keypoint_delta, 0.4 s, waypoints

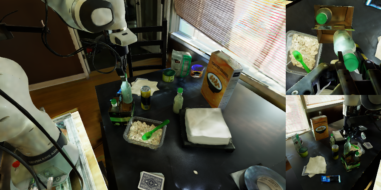R -102 360 552, 2 100 -2, 4 2 100, 25. Camera 625, -2 65 76, 100 4 0

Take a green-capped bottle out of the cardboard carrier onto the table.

R495482500498501529495499479
